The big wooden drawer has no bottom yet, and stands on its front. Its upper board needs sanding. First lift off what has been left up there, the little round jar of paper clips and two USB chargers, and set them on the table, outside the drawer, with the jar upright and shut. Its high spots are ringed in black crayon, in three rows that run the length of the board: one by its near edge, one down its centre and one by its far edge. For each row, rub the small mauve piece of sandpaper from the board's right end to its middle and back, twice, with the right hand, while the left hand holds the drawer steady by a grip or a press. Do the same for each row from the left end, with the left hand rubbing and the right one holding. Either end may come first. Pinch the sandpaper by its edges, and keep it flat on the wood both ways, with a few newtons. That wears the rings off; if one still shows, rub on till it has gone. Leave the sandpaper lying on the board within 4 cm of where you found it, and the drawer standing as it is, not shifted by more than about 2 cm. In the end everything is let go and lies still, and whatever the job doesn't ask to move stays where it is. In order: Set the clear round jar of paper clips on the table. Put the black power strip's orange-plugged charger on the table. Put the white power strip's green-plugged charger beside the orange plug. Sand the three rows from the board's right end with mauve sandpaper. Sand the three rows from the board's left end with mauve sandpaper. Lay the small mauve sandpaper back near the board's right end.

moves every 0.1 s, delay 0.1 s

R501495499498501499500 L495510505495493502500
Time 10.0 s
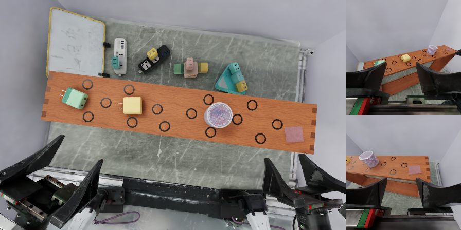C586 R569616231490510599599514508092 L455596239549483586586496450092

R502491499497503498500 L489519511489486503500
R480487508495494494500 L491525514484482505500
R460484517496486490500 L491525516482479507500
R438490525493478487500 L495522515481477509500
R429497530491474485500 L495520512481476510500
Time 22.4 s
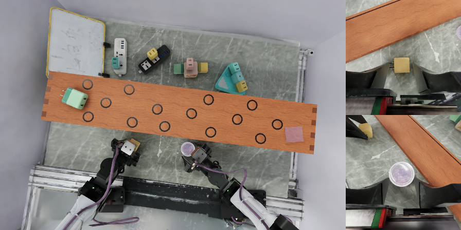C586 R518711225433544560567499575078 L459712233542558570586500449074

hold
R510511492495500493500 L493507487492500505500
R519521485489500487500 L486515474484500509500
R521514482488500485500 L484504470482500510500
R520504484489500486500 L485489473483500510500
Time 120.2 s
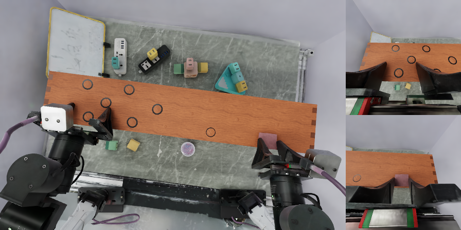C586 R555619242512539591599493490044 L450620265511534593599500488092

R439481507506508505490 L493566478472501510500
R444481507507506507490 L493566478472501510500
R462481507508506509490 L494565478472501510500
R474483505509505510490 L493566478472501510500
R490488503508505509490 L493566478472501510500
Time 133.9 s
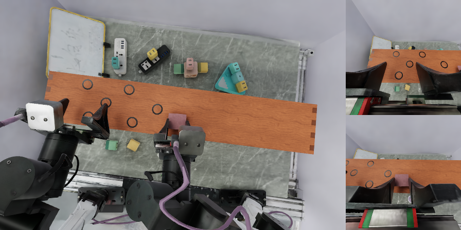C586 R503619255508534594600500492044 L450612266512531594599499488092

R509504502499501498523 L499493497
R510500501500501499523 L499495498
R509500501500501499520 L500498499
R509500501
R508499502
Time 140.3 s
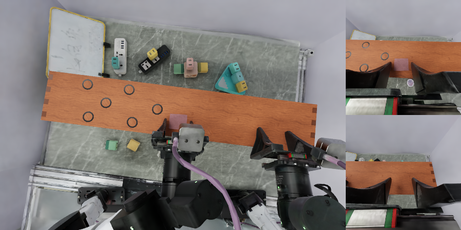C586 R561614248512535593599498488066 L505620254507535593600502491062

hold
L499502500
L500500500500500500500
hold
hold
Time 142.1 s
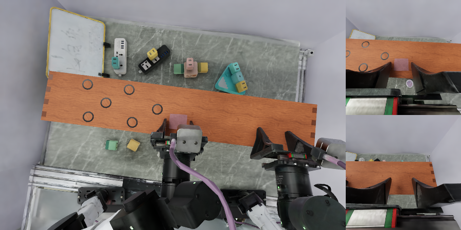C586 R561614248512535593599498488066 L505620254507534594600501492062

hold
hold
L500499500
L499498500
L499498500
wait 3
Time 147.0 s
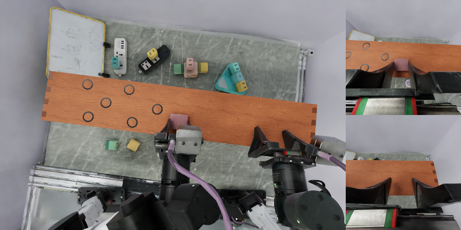C586 R561618249512536592599497488066 L506616254511533594599498489044

R500502498503500502500 L447486524503509500490
R502503497502500501500 L430484525504509499490
R502503498501500501500 L424487522503510500490
R501506498499500500500 L426490520503512501490
R501511497497500498500 L432497521502512502490
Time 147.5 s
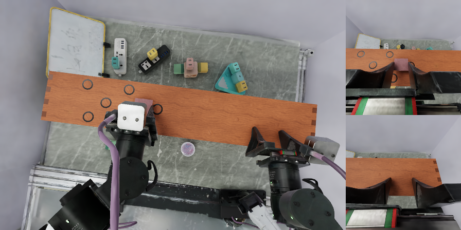C586 R561620248512535593599498488066 L476613266512534593599498488044

R500516496494499497500 L437504522500513503490
R502525494490499495500 L440505522500512503490
R503535491486499492500 L440503522501512502490
R504545488481498490500 L442501521502509502490
R505556484476498487500 L444497520504507501490
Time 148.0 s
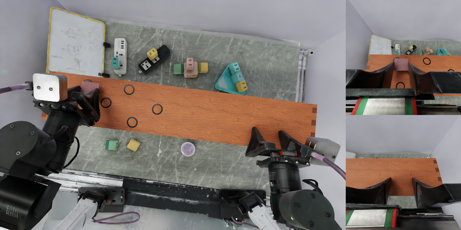C586 R561620248512534593599499488066 L443615277511538592599499489044

R506555484476498487500 L458497517505506501490
R506551483477498488500 L469498517506504501490
R507550483478498488500 L485503514505504501490
R507550483478498488500 L493507511504503501490
R507550483478498488500 L498513506502503501490
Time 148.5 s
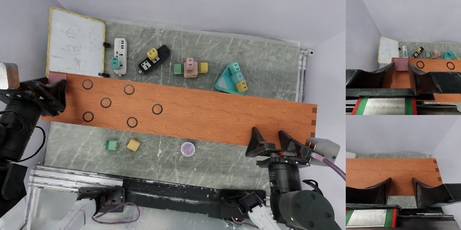C586 R561620248512534593599499488066 L429616282510536593599499490044

R507550483477498488500 L499515503500502501490
R507550483477498488500 L499513501500502501490
R507550483477498488500 L499511499500502501490
R506550483477498488500 L499518497496502501490
R506550483477498488500 L499525496493502501490
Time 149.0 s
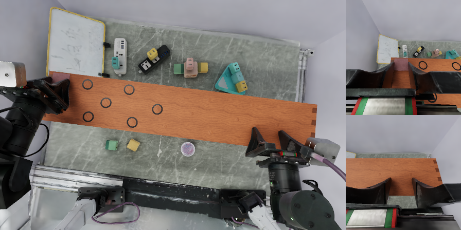C586 R561620248512534593599499488066 L429620283511536593599499489044

R506550483477498488500 L500538493487502500490
R506550483477498488500 L500551490482502500490
R506550483478498488500 L500556489480501500490
R506550483477498488500 L500560487478501500490
R507550483477498488500 L500560487478501499490
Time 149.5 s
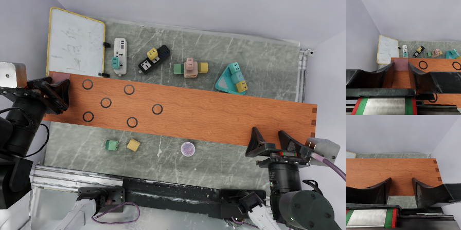C586 R561620248512534593599499488066 L429620283511536593599499489044

R507550483477498488500 L499559488478501499490
R507550483478498488500 L500558488479501499490
R506550483477498488500 L500558488479501499490
R506550483477498488500 L500558488479501499490
R507550483477498488500 L499558488479501499490
R507550483477498488500 L500558488479501499490
R507550483477498488500 L500558488479501499490
R506550483477498488500 L500558488478501499490
R506550483477498488500 L510558487478504495490
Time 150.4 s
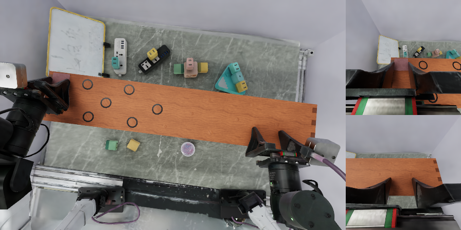C586 R561620248512534593599499488066 L429620283511536593599499489044

R506550483477498488500 L522558485477506490490
R506550483477498488500 L529558484477507490490
R506550483477498488500 L536558483477507491490
R506550483477498488500 L542562481475508492490
R507550483477498488500 L547565479474508494490
R507550483478498488500 L544566478474507495490
R507550483477498488500 L541566478474506497490
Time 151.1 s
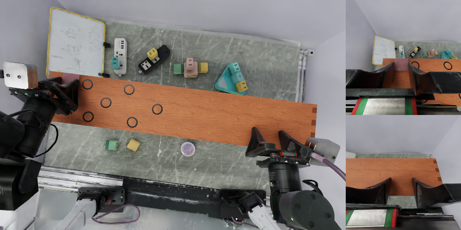C586 R561620248512534593599499488066 L437619282514535592599496486044

R506550483477498488500 L539566478474505497490
R506550483477498488500 L538566478474505498490
R506550483477498488500 L537566478474505499490
R507550483477498488500 L537566479475505500490
R507550483477498488500 L537566479475505501490
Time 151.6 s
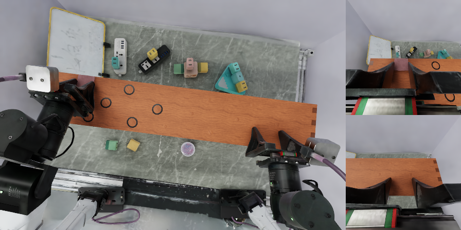C586 R561620248512534593599499488066 L447619281514535593599496486044

R507550483477498488500 L538566479475506501490
R506550483477498488500 L538565481476505501490
R506550483477498488500 L538563482476505502490
R506550483477498488500 L540561483477505501490
R506550483477498488500 L537557485479504502490
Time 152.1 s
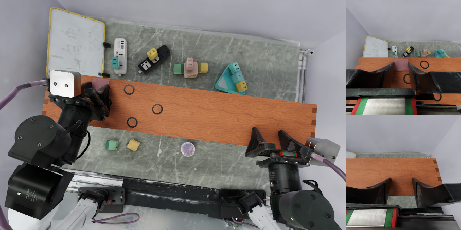C586 R561620248512534593599499488066 L457619279514535593599497486044

R506550483477498488500 L539561483478505503490
R506550483477498488500 L543565481476506503490
R507550483477498488500 L543565481476507504490
R507550483477498488500 L542565481476507504490
R507550483477498488500 L540565482477507505490
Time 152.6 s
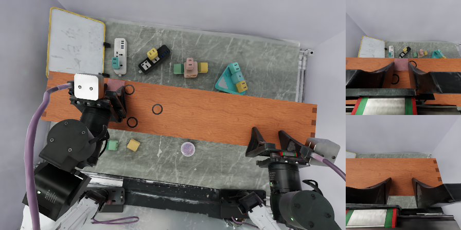C586 R561620248512534593599499488066 L466619277514534593599497487044

R506550483477498488500 L540565481477507505490
R506550483477498488500 L540565481477507506490
R506550483477498488500 L540565482478507507490
R507550483477498488500 L540565481478508508490
R507550483477498488500 L540565481478508508490
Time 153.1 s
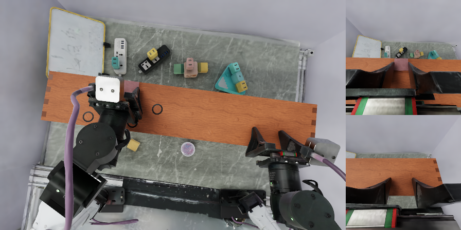C586 R561620248512534593599499488066 L476619276513533593599496488044

R506550483477498488500 L541560482480508507490
R506550483477498488500 L540555483481507506490
R506550483477498488500 L539552484483507505490
R507550483477498488500 L536548485484505505490
R506550483477498488500 L535547486485505505490
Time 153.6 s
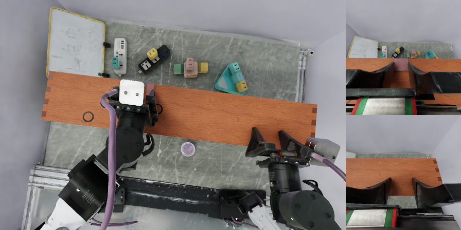C586 R561620248512534593599499488066 L485619275514533593599496487044

R506550483477498488500 L537547486485505505490
R506550483477498488500 L536547486485505505490
R507550483477498488500 L536546486486505505490
R507550483477498488500 L536546487486506505490
R507550483477498488500 L536546487486506505490
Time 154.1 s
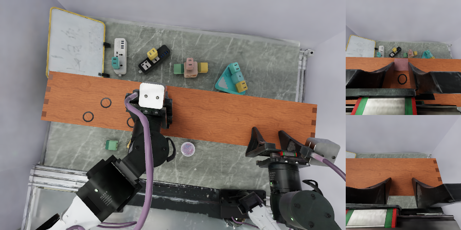C586 R561620248512534593599499488066 L494619273513533593599496487044

R506550483477498488500 L536546487486506506490
R506550483477498488500 L537546487486506506490
R506550483477498488500 L537545487487506506490
R506550483477498488500 L537546487487506506490
R506550483477498488500 L536546487487507506490
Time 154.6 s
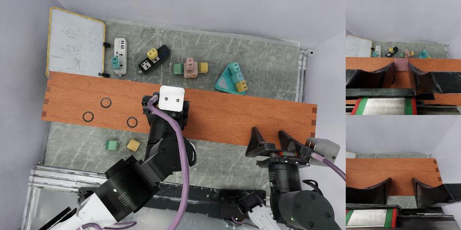C586 R561620248512534593599499488066 L502619272514533593599496487044

R507550483477498488500 L537546487487509506490
R507550483477498488500 L537548486486513506490
R507550483477498488500 L538548486486517507490
R506550483477498488500 L533548486486516507490
R506550483477498488500 L532548486486516507490
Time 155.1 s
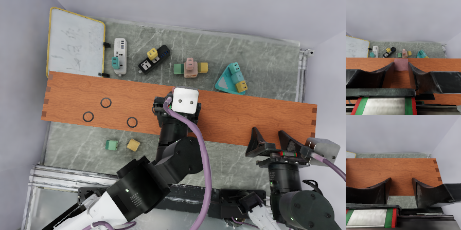C586 R561620248512534593599499488066 L507619271516533593599496485044

R506550483477498488500 L530549487486514507490
R506550483477498488500 L530549487486514507490
R507550483477498488500 L529548487486514506490
R507550483477498488500 L529548487486514506490
R507550483477498488500 L529548487486513506490
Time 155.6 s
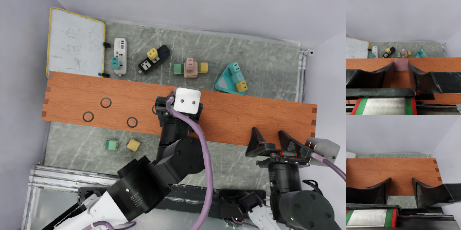C586 R561620248512534593599499488066 L508619271517533593599496483044

R506550483477498488500 L528548487486513507490
R506550483477498488500 L528548487486513507490
R506550483477498488500 L527548487486513507490
R506550483477498488500 L526548487486513507490
R506550483477498488500 L526548487486512507490
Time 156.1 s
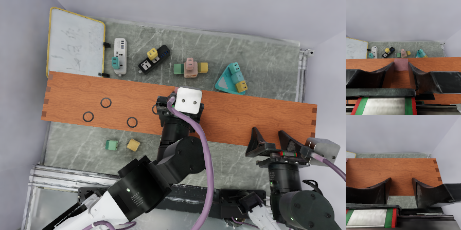C586 R561620248512534593599499488066 L508619271518533593598496483044

R507550483477498488500 L503550492487507522490
R507550483477498488500 L480551498488501537490
R507550483477498488500 L472549498488497537490
R506550483477498488500 L465546499488492532490
R506550483477498488500 L462546497488491527490
R506550483477498488500 L455546498487490526490
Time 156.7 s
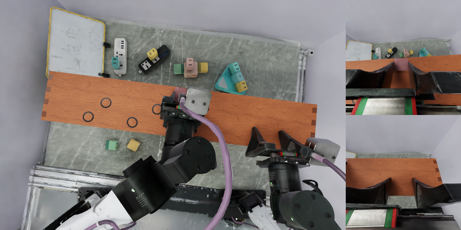C586 R561620248512534593599499488066 L508619271515534593598505483044

R506550483477498488500 L449546498487490525490
R506550483477498488500 L444547497486491524490
R507550483477498488500 L438548498486491524490
R507550483477498488500 L438548498486493524490
R507550483477498488500 L441548498485495524490
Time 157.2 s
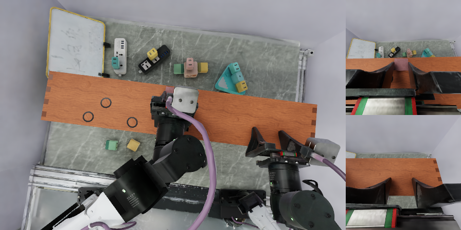C586 R561620248512534593599499488066 L500619272510534593599505488044

R506550483477498488500 L445548497485496524490
R506550483477498488500 L448549497484497523490
R506550483477498488500 L450549496484497522490
R506550483477498488500 L450550496484498521490
R506550483477498488500 L450550496483498521490
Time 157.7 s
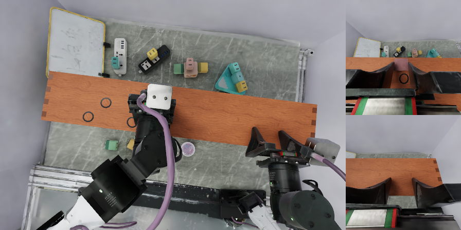C586 R561620248512534593599499488066 L489619274508534594599506490044

R507550483477498488500 L450551496483498521490
R507550483477498488500 L450551495482498520490
R507550483477498488500 L452552494482498519490
R506550483477498488500 L451552494482498519490
R506550483477498488500 L451553493482498519490
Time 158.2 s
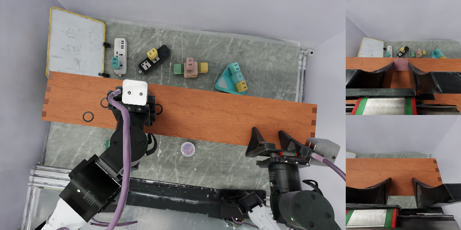C586 R561620248512534593599499488066 L479619275507535593599506490044

R506550483477498488500 L451553493481498518490
R506550483477498488500 L451554493481498518490
R506550483477498488500 L451554492481498518490
R507550483477498488500 L452555491480498517490
R507550483477498488500 L450556491480498517490
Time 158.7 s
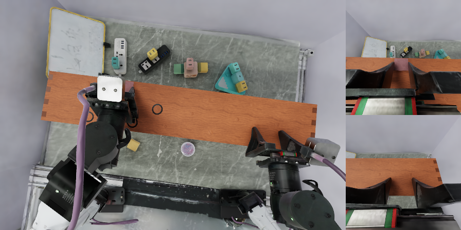C586 R561620248512534593599499488066 L469619277507534594599505490044

R507550483477498488500 L450556491479498517490
R506550483477498488500 L453556490479499515490
R506550483477498488500 L454559489478498515490
R506550483477498488500 L453563488476498515490
R506550483477498488500 L454563488476498514490
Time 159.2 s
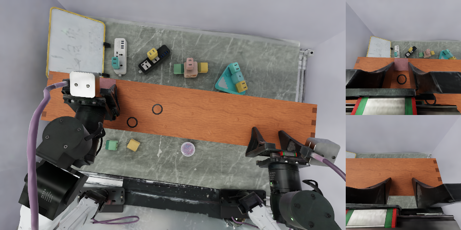C586 R561620248512534593599499488066 L457620279506535593600505491044

R506550483477498488500 L455564488476498514490
R507550483477498488500 L457564487476498513490
R507550483477498488500 L458564487476498512490
R507550483477498488500 L458564487475498512490
R506550483477498488500 L458564487475497511490
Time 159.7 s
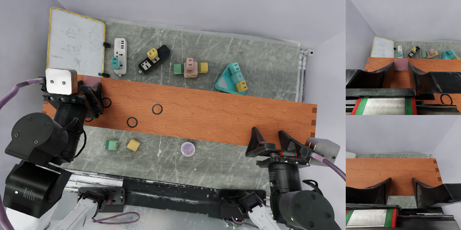C586 R561620248512534593599499488066 L447620280507535593599505491044

R506550483477498488500 L459564487475497510490
R506550483477498488500 L459565486475497509490
R506550483477498488500 L458565486475497509490
R506550483477498488500 L458565486475497509490
R506550483477498488500 L459562487477497508490
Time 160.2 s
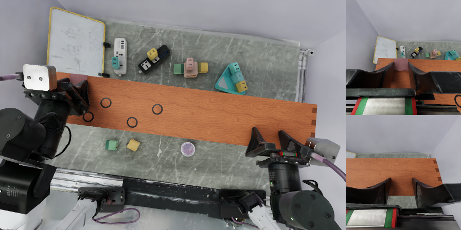C586 R561620248512534593599499488066 L438620282506536593600504492044

R507550483478498488500 L462558488478498506490
R507550483477498488500 L460558488478498506490
R507550483477498488500 L459558489478498505490
R507550483477498488500 L468558488478498505490
R506550483477498488500 L478558488478498505490
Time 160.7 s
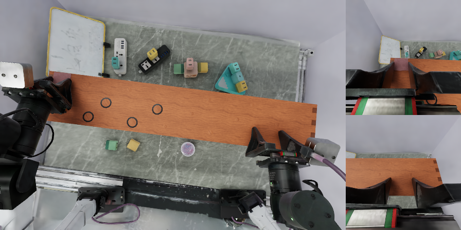C586 R561620248512534593599499488066 L428620283506535593600503492044

R506550483477498488500 L485557488478498505490
R506550483477498488500 L486557488478498505490
R506550483477498488500 L486557488478498505490
R506550483477498488500 L486557488478498505490
R507550483477498488500 L486557488478498505490
R507550483477498488500 L486557488478498505490
R507550483477498488500 L510558486477504496490
R506550483477498488500 L533558484476510486490
R506550483477498488500 L540558483476510487490
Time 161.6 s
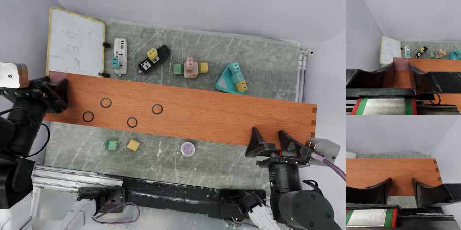C586 R561620248512534593599499488066 L427620283507535593600502492044

R506550483477498488500 L543558482476510489490
R506550483477498488500 L549558481477510491490
R506550483477498488500 L550558481477509493490
R507550483477498488500 L546558480477507495490
R507550483477498488500 L542559480477506497490
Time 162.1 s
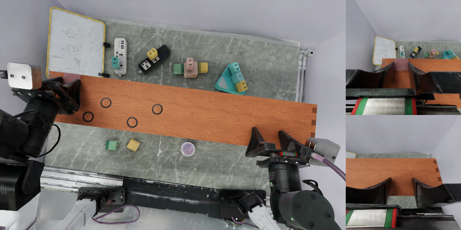C586 R561620248512534593599499488066 L439620282514535593599498486044

R507550483477498488500 L539559481477505498490
R506550483477498488500 L539559481477504499490
R506550483477498488500 L539558481478504499490
R506550483477498488500 L539558482478504500490
R506550483477498488500 L538558483478504501490
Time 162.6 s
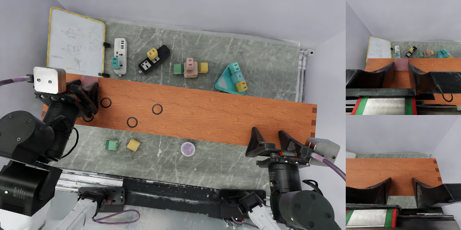C586 R561620248512534593599499488066 L450619280514535593599497485044

R506550483477498488500 L538558484478504501490
R507550483477498488500 L541558484479505501490
R507550483477498488500 L541557484479505501490
R507550483477498488500 L540557484479505502490
R506550483477498488500 L541556484479505502490
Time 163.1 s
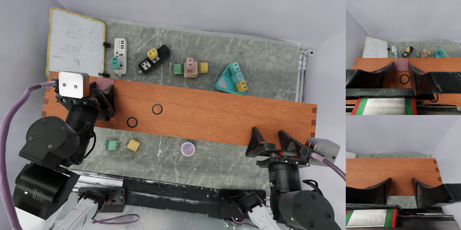C586 R561620248512534593599499488066 L460620278514534593599498486044

R506550483477498488500 L541556484480505503490
R506550483477498488500 L541556484480505503490
R506550483477498488500 L541555484480505504490
R507550483477498488500 L541554485481505504490
R507550483477498488500 L540553485481505504490
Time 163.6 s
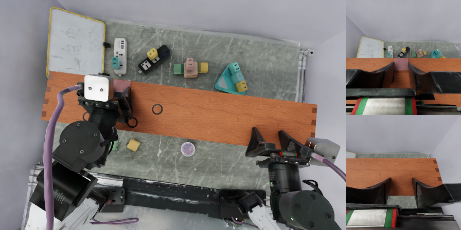C586 R561620248512534593599499488066 L471620277514534593599498486044

R507550483478498488500 L538552485482505505490
R506550483477498488500 L538551486483505505490
R506550483477498488500 L538551485483505505490
R506550483477498488500 L538550485484506505490
R506550483477498488500 L539549485484506505490
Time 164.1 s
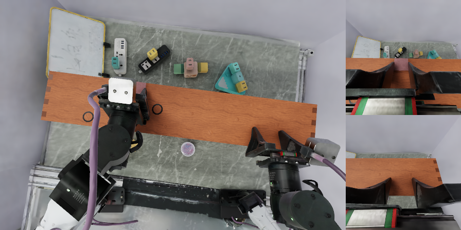C586 R561620248512534593599499488066 L481620276513534593599497487044

R506550483477498488500 L537548486484506505490
R507550483477498488500 L538547486484505505490
R507550483477498488500 L537548486485505505490
R507550483477498488500 L536547486485505505490
R506550483477498488500 L535546486486506506490
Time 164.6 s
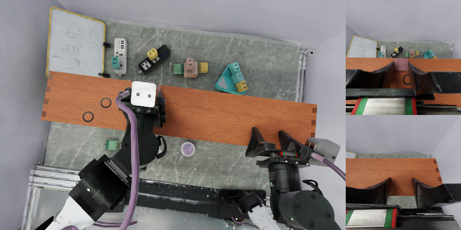C586 R561620248512534593599499488066 L490620274513534593599497487044

R506550483477498488500 L537546487486506505490
R506550483477498488500 L536545487486506505490
R506550483477498488500 L536545487486506505490
R507550483477498488500 L536545488487505506490
R507550483477498488500 L536545487487505506490
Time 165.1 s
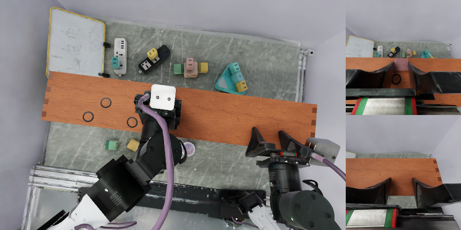C586 R561620248512534593599499488066 L498619273513534593599497487044

R507550483477498488500 L537545487487506506490
R506550483477498488500 L536545487487506506490
R506550483477498488500 L536546487487509506490
R506550483477498488500 L537546487487512506490
R506550483477498488500 L537548486486516506490
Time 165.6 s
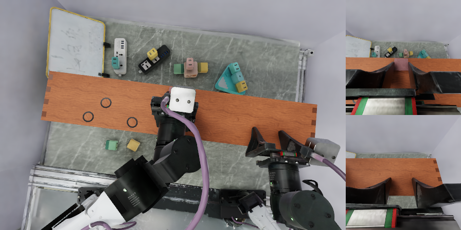C586 R561620248512534593599499488066 L506619272514533593599497487044

R506550483477498488500 L541548485486519507490
R507550483477498488500 L538548486486519507490
R507550483477498488500 L536548486486518506490
R507550483477498488500 L532549486486515506490
R506550483477498488500 L530548487486514506490
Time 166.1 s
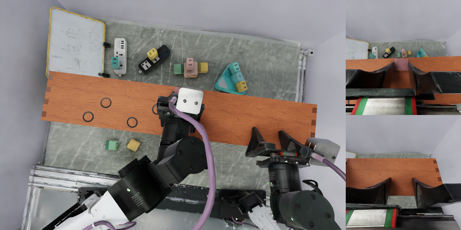C586 R561620248512534593599499488066 L509620271519534592598497481044

R506550483477498488500 L528549487486513507490
R506550483477498488500 L528548487486513507490
R506550483477498488500 L528548487486513507490
R506550483477498488500 L527548487486513507490
R507550483477498488500 L525549487487512507490
R507550483477498488500 L525548487487512507490
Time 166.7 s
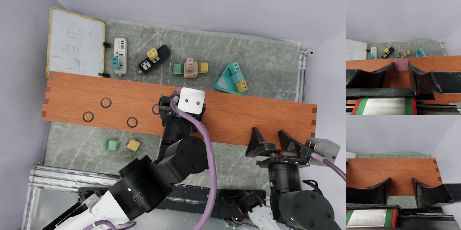C586 R561620248512534593599499488066 L509619271519534592598497481044

R507550483477498488500 L525549487487512507490
R506550483477498488500 L502550493487506521490
R506550483477498488500 L478552498488500536490
R506550483477498488500 L471550499488496535490
R506550483477498488500 L464547499489492531490
R506550483477498488500 L460546498488490527490
R507550483477498488500 L453546498488488526490
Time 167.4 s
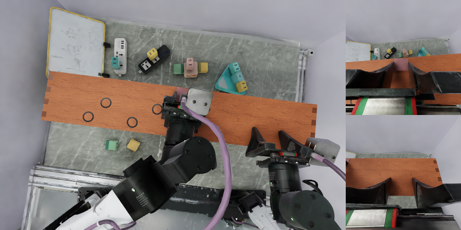C586 R561620248512534593599499488066 L509620271517534593598505481044

R507550483478498488500 L447546498487489525490
R507550483477498488500 L442547498487490525490
R506550483477498488500 L437547498486491524490
R506550483477498488500 L436548498485492525490
R506550483477498488500 L440548498485494524490
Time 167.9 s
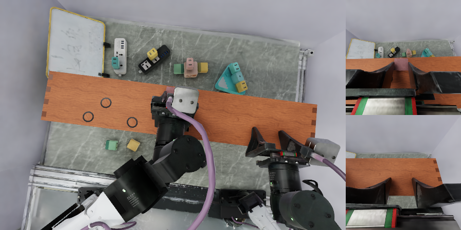C586 R561620248512534593599499488066 L500620272510534593599505487044

R507550483477498488500 L445548497485496523490
R507550483477498488500 L447549496485497522490
R506550483477498488500 L448549496484497522490
R506550483477498488500 L449549496484497521490
R506550483477498488500 L450550496483498521490
